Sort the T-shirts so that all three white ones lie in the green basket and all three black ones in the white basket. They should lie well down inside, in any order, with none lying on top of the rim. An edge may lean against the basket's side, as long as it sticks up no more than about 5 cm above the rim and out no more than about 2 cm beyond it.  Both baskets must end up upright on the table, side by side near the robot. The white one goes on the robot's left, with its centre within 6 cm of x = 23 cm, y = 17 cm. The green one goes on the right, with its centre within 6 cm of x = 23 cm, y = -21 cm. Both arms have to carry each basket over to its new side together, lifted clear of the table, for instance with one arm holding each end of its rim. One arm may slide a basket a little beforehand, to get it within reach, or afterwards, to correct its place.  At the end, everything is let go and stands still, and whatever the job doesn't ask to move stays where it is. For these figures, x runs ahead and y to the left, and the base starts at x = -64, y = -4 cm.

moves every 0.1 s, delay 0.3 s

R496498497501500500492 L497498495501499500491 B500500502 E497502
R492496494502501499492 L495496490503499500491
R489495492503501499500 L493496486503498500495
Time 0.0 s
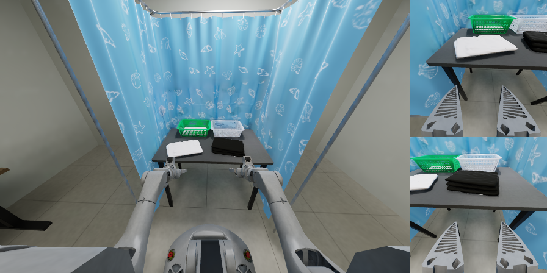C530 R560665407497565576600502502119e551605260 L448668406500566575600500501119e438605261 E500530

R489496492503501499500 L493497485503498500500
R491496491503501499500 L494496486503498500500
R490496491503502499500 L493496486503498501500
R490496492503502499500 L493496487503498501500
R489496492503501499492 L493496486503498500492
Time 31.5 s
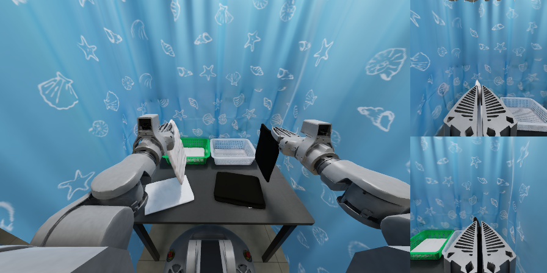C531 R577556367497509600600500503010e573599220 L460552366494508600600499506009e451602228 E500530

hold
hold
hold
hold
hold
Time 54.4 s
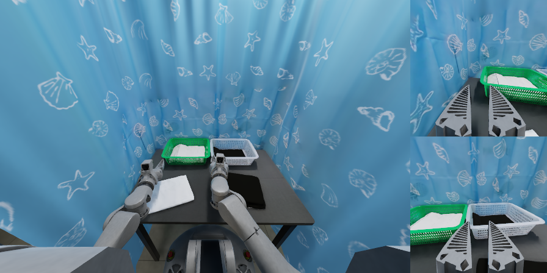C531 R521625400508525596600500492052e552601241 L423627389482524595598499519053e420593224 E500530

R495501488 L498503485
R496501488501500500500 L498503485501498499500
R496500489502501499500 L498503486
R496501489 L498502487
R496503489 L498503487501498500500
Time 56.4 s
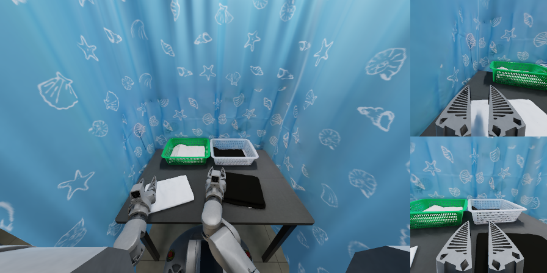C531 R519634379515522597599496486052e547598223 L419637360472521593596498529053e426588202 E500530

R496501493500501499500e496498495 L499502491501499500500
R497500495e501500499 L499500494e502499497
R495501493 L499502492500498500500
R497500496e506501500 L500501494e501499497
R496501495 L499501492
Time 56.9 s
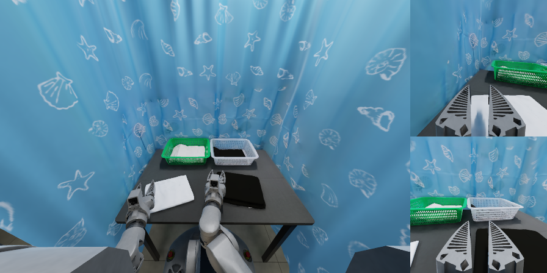C531 R518636375516522596599495484052e547597221 L418639355470521593595498531053e428587199 E500530

R497500496e503501499 L499499495e501498497
R496500495 L499502492501499499500
R497500496e502500499 L499500495e502499497
R497501494501500500500 L499501493
R497501494 L499500494
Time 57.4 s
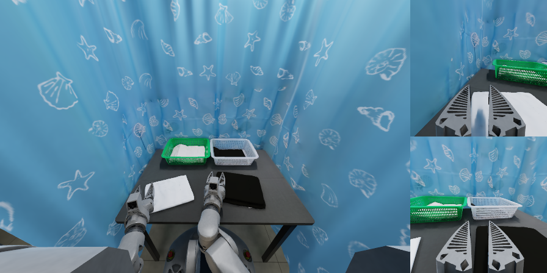C531 R518636374516522596599495484052e549597221 L418640352469521593595498533053e428586197 E500530

R496500496e502500500 L500500496e501499498
R496500496 L500500495501499500500
R496501495 L499501493
R496501494501500500500 L498502491
R497500495e504501501 L499501495e500499498
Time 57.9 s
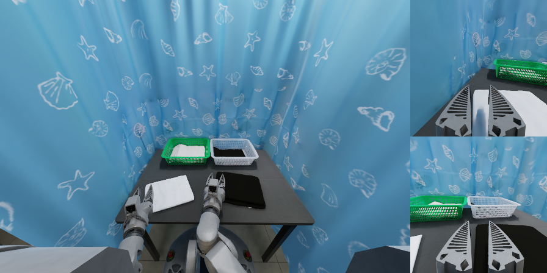C531 R518638371517521596599495484052e549597220 L417641350468521592594497533053e429585196 E500530

R497500496 L500500495
R497499497 L499500495501499500500
R496499496 L499501494
R496500496501500500500 L500501494
R497501495 L500500494501499499500
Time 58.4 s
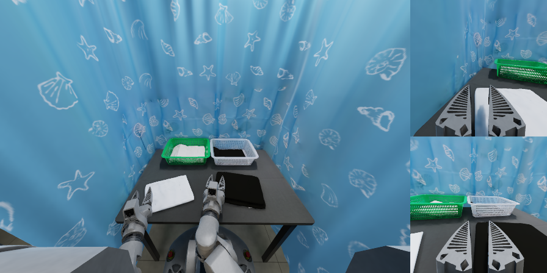C531 R517639369518521596598494483052e550598220 L417642347467521592594497534053e430584194 E500530

R497499497e504501502 L500499497e501500499
R497498497 L500500497
R497498498 L500500496
R496498498 L499501495
R496499497 L499501495500499500500
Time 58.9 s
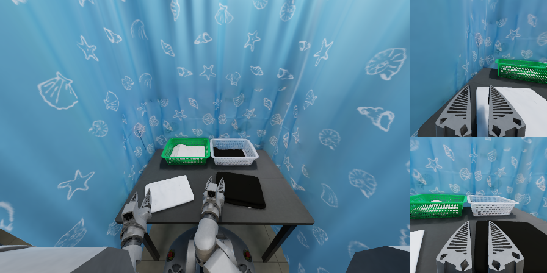C531 R517640367518521596598494483052e551598219 L416642344466520592594497535053e430584193 E500530

R497499496501500500500 L500501495
R497500496 L500500495
R496499497e503501502 L500499497e501500499
R496499497 L500499497501499500500
R498498498 L500499496
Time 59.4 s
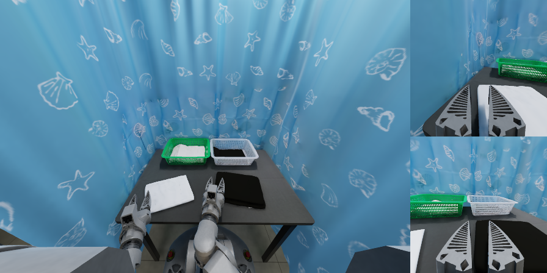C531 R517640366519520596598494482052e552598219 L416644342465521592593497536053e431583192 E500530

R497499497 L499500496
R497499498 L500500497
R497499499
R497499499
R497499499
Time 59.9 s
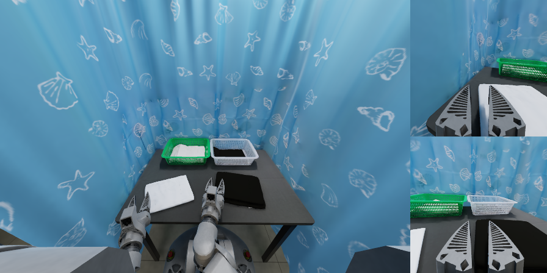C531 R517641365519520596598494482052e552598219 L416644340465520591593497537053e431583191 E500530

R497498499
R498499499
hold
hold
hold
hold
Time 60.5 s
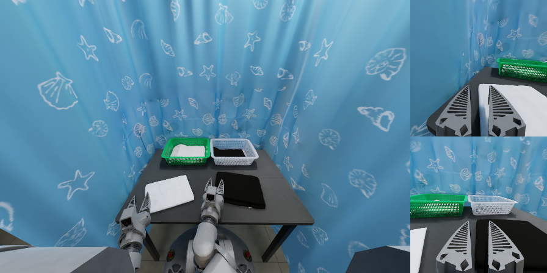C531 R516641365518520596598494483052e552598220 L416644340465520591593497537053e432583192 E500530

R501505503500501497500 L500505503501499498500
R501510506499501494500 L500510505501498497500
R500510510499500493500 L500511508502498496500
R500509510499499493500e492500510 L500511509502499496500
R501506507499500495500e493500506 L499506507502499497500
R502507507499500496494 L500505506501499498492
R502507508499500496494 L500507506501499497492
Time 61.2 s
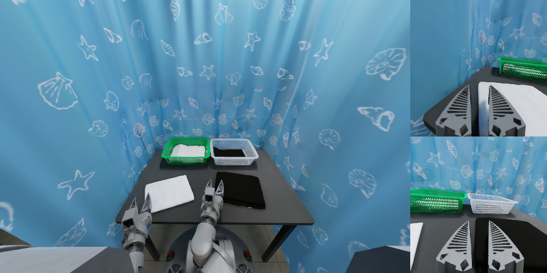C531 R516645366520519596598487482052e551598222 L416648342463520591592493538053e433585194 E500530

R502507508500500495500e492499507 L500508507502499497500
R503505508500500495500e487497505 L500507507502499497500
R501506507499500496500 L500506506
R500507504499500497500 L500505505501500498500
R502506505499500497500 L500504505
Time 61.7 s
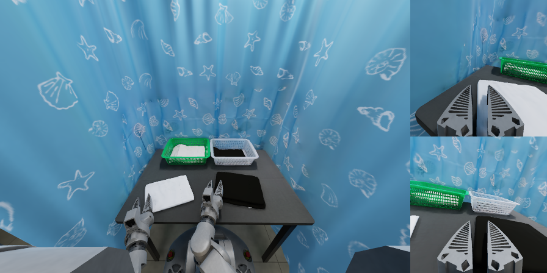C531 R517649370521518596596478483046e547598225 L416653344463520591591488540045e434589198 E500530

R503503505 L500504504
R502503504 L500504503
R502503503 L500504502
R502502503 L500503502
R503500503501501500460 L500501502501499499460
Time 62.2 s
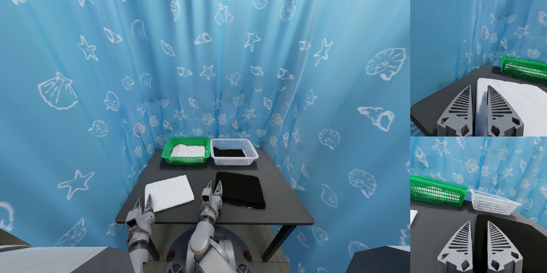C531 R516652370521520596595475484046e545598227 L416655345463520591591487540045e435590200 E500530

R503499503501501500460 L500501501500499499460
R501500502500500500474 L499501501500499499474
R502500502500500500491 L500501501500500499490
R502500502500500500491 L500501501500500500491
R502500502500500500491 L500501501500500500491
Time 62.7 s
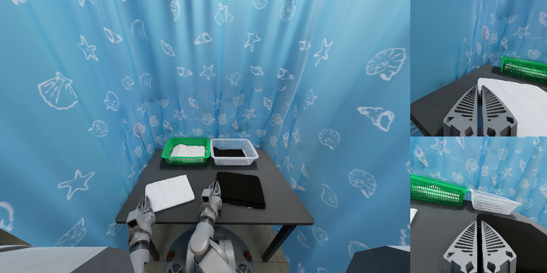C531 R516653370522519596595475483011e545598228 L416656345462519591590486540010e436591201 E500530

R502500502
R502500501
R502500501e500500501 Le501500499
R502494501 L500495500
R501488501 L500489500
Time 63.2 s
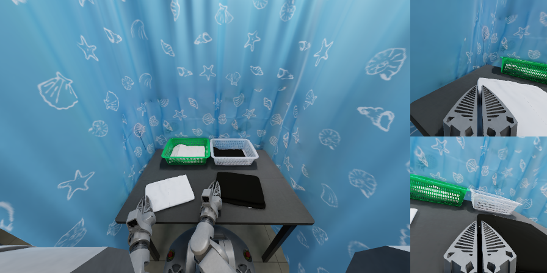C531 R516653371521519596595475484010e545598228 L416656346462519591590486540010e436591201 E500530

R500488500 L499487499
R500494499 L499493498
R500499498 L499498498
L499499499
L499499499
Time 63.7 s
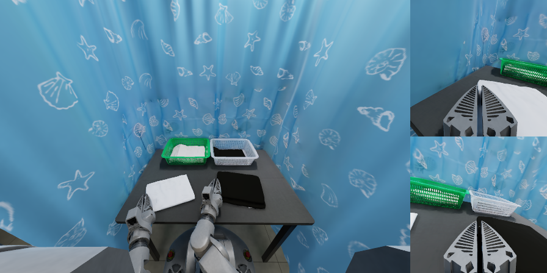C531 R517649371522519596595475483010e545598227 L416653346463519591590485540010e436590200 E500530

L499499499
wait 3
R503495500500500501491 L500493501499500501491
R507490500500500503491 L500488502499500503491
R509489500501500505491 L501485502499500503491
R510490499501501505491 L502486502499500503491
R509489499501501505491 L503485502499501503491
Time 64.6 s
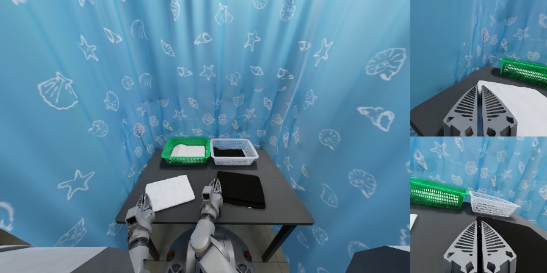C531 R517648371521519596596476484010e546598226 L416651346462519591590487540010e435589199 E500530

R509489499501500505491 L503486502498501503491
R510490499500500505491 L503486502498500503491
R508493499500500503491e497496490 L502490502
R507493499500500503491e493495489 L505490502500501501491
R506491498500500504491 L507488503
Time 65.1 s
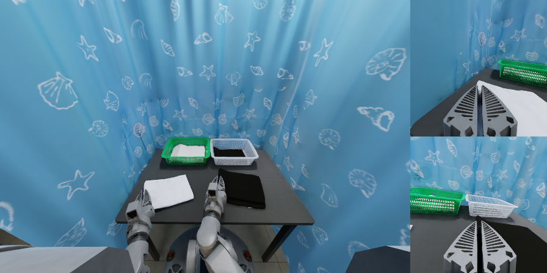C531 R522641371520519596597485483010e549598221 L416643347461519590591494541010e434587196 E500530

R508488499501500504491 L508487503499501502491
R509490499501500504491 L508487504
R509490499500500504491 L508487504
R509489499500500504491e498496490 L508486504500501501491
R510489499500500503491e497496491 L507486503499501502491
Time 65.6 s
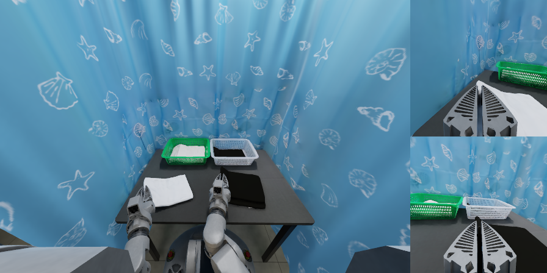C531 R525637371519519596598489483010e549596217 L418638348461519590592496540010e434587195 E500530

R506493499 L506491502
R506493499501500502491 L508492503
R509491499 L510491503
R510489499501500503491 L511488504
R510489499 L510488505501501500491
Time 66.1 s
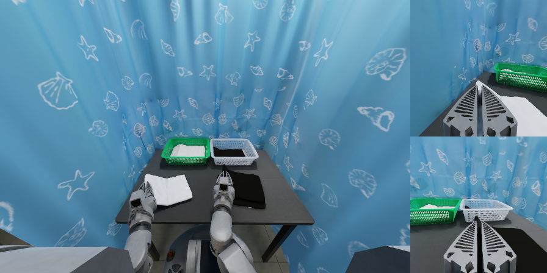C531 R529632371517519597598494483010e550595213 L421632350462519590592499539010e434586195 E500530

R510490499500500502491 L510488505
R509490499500500502491 L511488505
R509490499500500503491 L511487505500501500491
R507493499 L508490504
R507493499 L509491505
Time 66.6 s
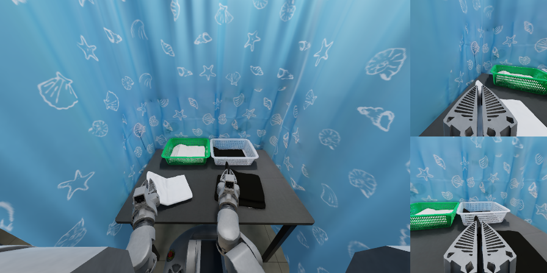C531 R535626371517519597599498483010e553594210 L426626352462519591592499538010e435587195 E500530

R509492499 L511490505501501500491
R510490499 L511487506
R510490499501499501491 L511487505
R510490499 L511487506
R510489498 L511488506501501500491
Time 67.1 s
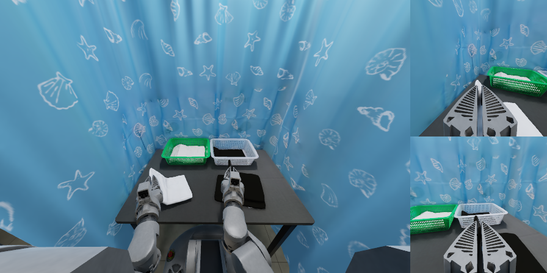C531 R538622370516519597599499483010e554594208 L429622353463519591593500537010e436587195 E500530

R510489498 L511487506
R507493499 L508490504
R507493499 L508490504
R508492499 L510489505500501500491
R510490499 L512487506
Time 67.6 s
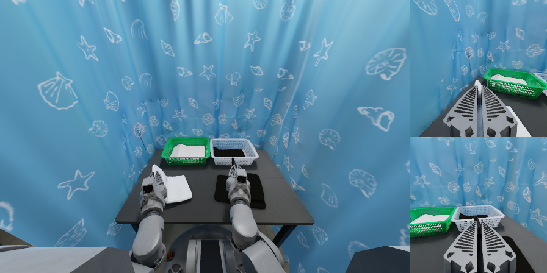C531 R543617370516518597599500484010e557593206 L434617356464518592593500536010e437589197 E500530

R510490499500499501491 L511487506501501500491
R510490499 L511487506
R509490498 L511487505
R509490498 L511487505501501499491
R507493499 L508490505
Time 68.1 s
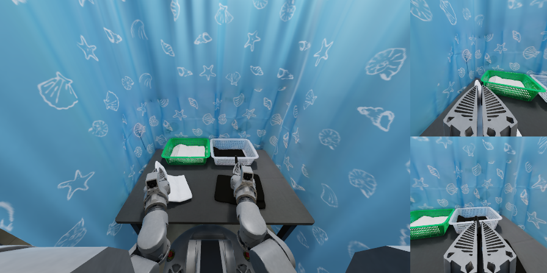C531 R548612370515518597599500485010e559593204 L439612358465518592594500535010e439590199 E500530

R507493499501499500491 L509490505
R508491499 L511488505501501500491
R509489499 L511487506
R509489499 L510487506
R510489499 L511486506501501500491
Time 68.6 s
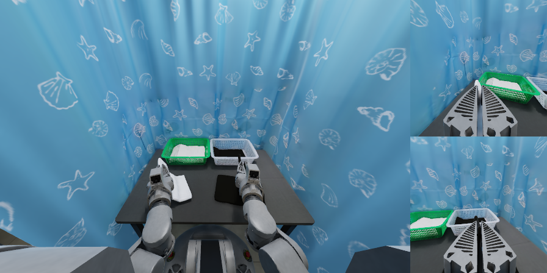C531 R552608369514518597599500485010e561592203 L443608359466518592594500534010e440591201 E500530

R510489499 L511486505
R509490499 L511487505
R506493499 L508490504
R506492499500499500491 L507489505501501500491
R508491499 L509487505
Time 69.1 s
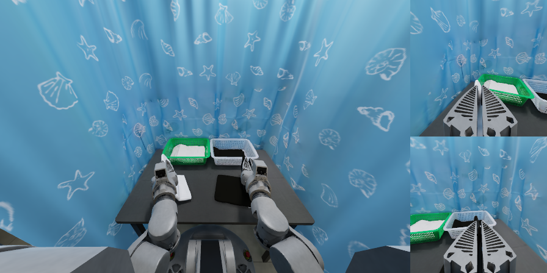C531 R557603369514517597599500486010e563592202 L448603361467517593594500533010e442593204 E500530

R510489499 L511486505501502500491e508504505
R509489499501499501491 L511486505
R509489499 L511486505
R509489498 L511486506
R509489498 L510485506501501499491
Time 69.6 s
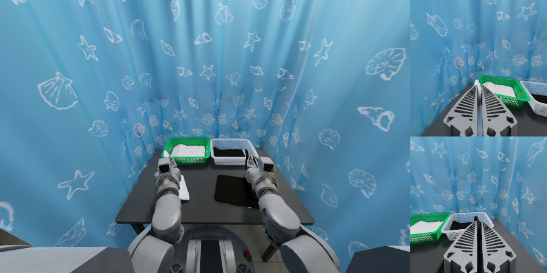C531 R562599368513517598599499486010e565592201 L452598363469517593595501532010e444595206 E500530

R506492499 L507488504
R506492499 L506487503501502500491
R508490499500499500491 L506485503501503500491
R509489499 L506483503502503500491
R508489499 L506483503502503500491
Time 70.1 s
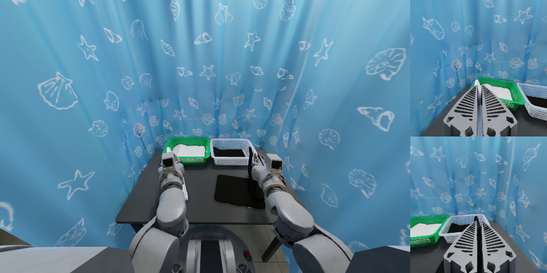C531 R567594368513517598599500487010e567591201 L456592365470517594595500530010e447597210 E500530

R508489499501499501491 L507483503501503500491
R509488499 L507482503
R509489499 L506482503502502500491
R506492499 L504486503
R504491499500499501491 L503486502502503500491
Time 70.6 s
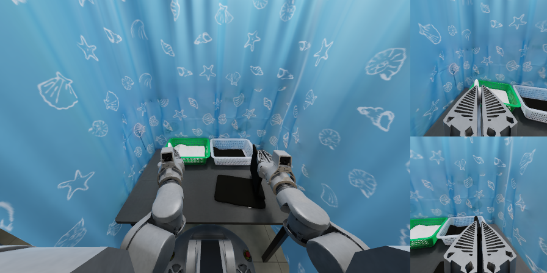C531 R571589367512516598599500488010e568591201 L458586366474516595596500527010e446597211 E500530

R504488499501498501491 L502484501501504500491
R504485500 L502483501501503500491
R504485500 L502483501502503500491
R504484500501499500491 L503482501502504500491
R504483500 L502482501502504499491
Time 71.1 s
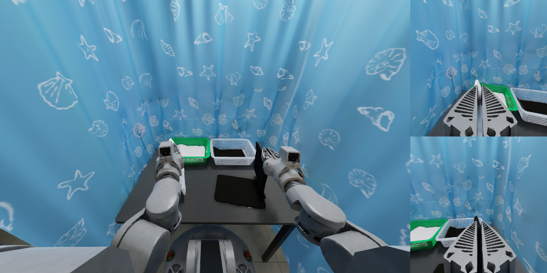C531 R575584367510516598599500490010e569592202 L458579366478514596597500523010e445598214 E500530

R504484500502498500491 L503482501502504499491
R503487501 L503486501
R501487501 L503487501501503500491
R499485501501498501491 L503485501501503500491
R499481501502498501491 L502482500502503500491
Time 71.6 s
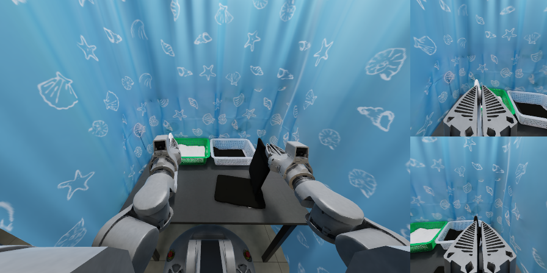C531 R577578366509515598600499491010e570593203 L459572367482512598598500518010e443598215 E500530

R499481501503498501491 L502482501502504500491
R499481501503498500491 L502482501502504500491
R499482501502498500491 L503482501502503500491
R498482501502498501491 L503482500502504500491e504503510
R499485501 L503485501501503499491
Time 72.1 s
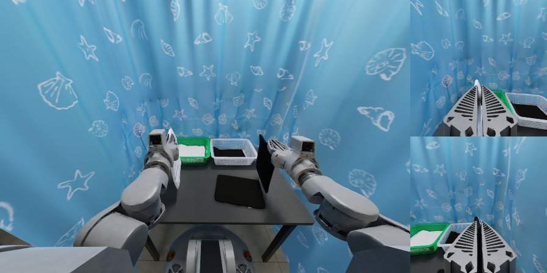C531 R578572366506513599600500494010e570594206 L459566367487510599599500513009e442599218 E500530

R499487501502498500491e508503508 L500492500
R499487501e510503508 L502495501
R498486501 L502497500
R499487501501499500491 L502497500
R499488501 L502497500
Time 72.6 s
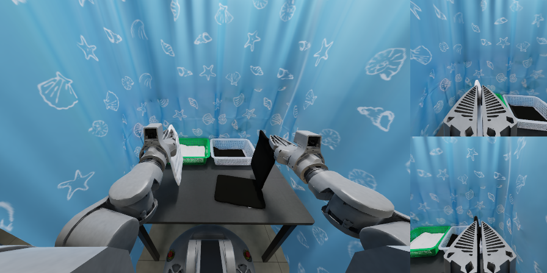C531 R578566366503512599600500497010e571596210 L459561367490509599600500510009e443600221 E500530

R499489501502498501491 L502497500
R499489501e506501503 L501498500
R499490501e508500503
R500491501
R499492500
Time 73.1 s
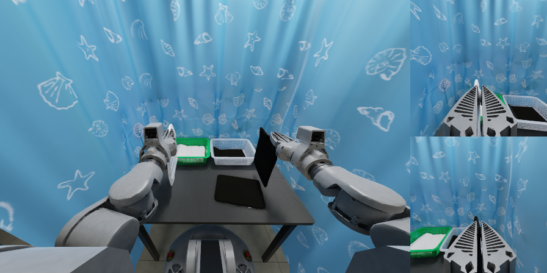C531 R577562366501511599600500499010e573597214 L459560367491509599600499509009e443600221 E500530

R499491500502499500491
R500491501
R499492501
R499492501
R499491500501499500491e509500505
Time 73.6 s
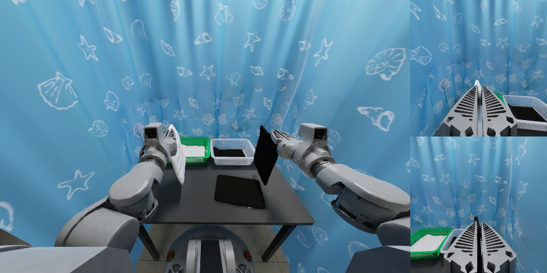C531 R577559366501510600600500499010e575597216 L459560367491509599600499509009e443600221 E500530

R500491500e511500504
R499491501502499500491 Le505500497
R500493501 Le506500497
R500495501
R499497501
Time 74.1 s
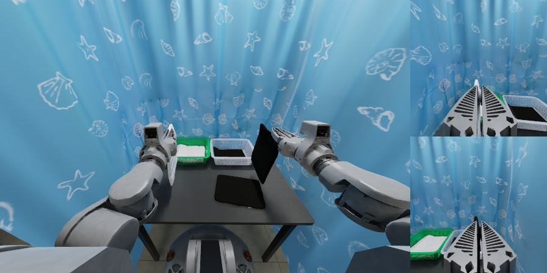C531 R577557366499509600600500501010e578598218 L459560367491509599600500509009e443600221 E500530

R499497501
R499497501
R499497501
R500498500
hold
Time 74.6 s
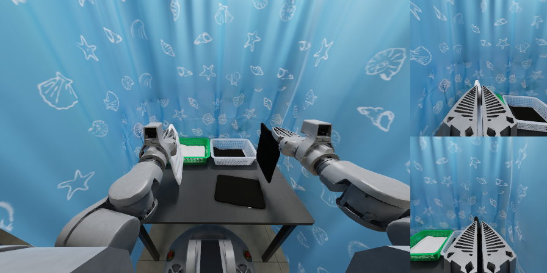C531 R577556367499508600600500501010e578598218 L459560367491509599600499509009e444600220 E500530

hold
hold
hold
hold
hold
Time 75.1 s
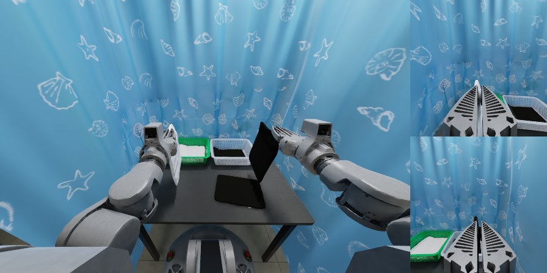C531 R577555367499508600600500501010e578598218 L459560367491509599600499509009e444600220 E500530

hold
hold
hold
hold
hold
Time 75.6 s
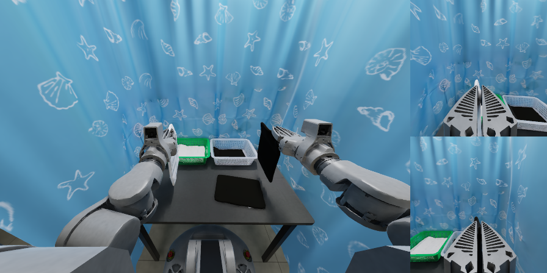C531 R577555367499508600600500501010e578598218 L459560367491509599600499509009e444600220 E500530

hold
hold
hold
hold
hold
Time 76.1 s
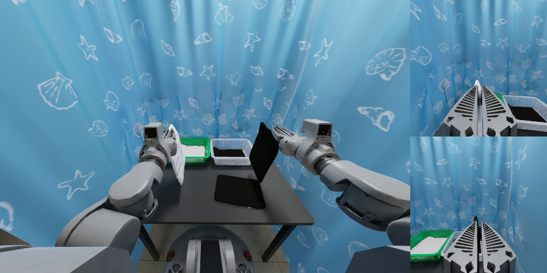C531 R577555367499508600600500501010e578598218 L459560367491509599600499509009e444600220 E500530

hold
hold
hold
hold
hold
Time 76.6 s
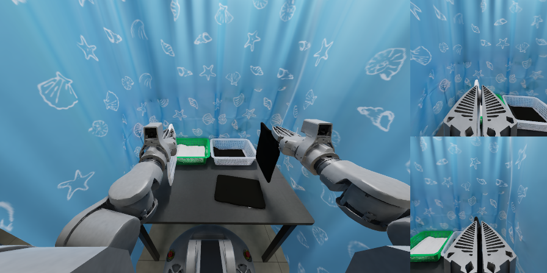C531 R577555367499508600600500501010e578598218 L459560367491509599600499509009e444600220 E500530

hold
hold
hold
hold
hold
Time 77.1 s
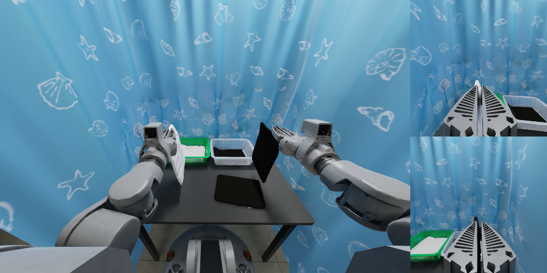C531 R577555367499508600600500501010e578598218 L459560367491509599600499509009e444600220 E500530

hold
hold
hold
hold
hold
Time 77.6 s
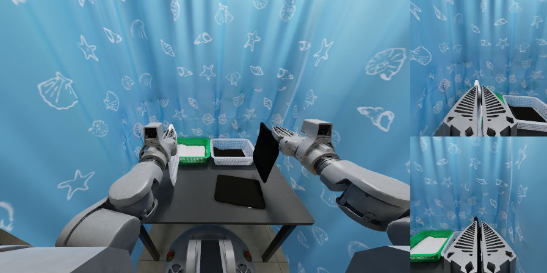C531 R577555367499508600600500501010e578598218 L459560367491509599600499509009e444600220 E500530

hold
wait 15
R500500505 L503500506
R501500510 L505500511
R500500513 L505499514
R500499514499499500492e509504525 L505499514
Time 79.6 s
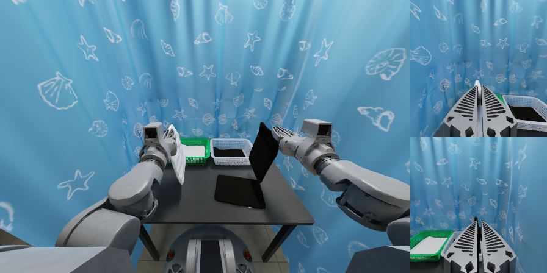C531 R577555367499508600600500501010e578598219 L460560367491509599600499509009e445600221 E500530

R500499514e511504525 L505499514
R503498514 L505500514
R501499513 L505500514
R499499510 L504499511499500501491e510502517
R500499510e510500516 L504499511e510502518
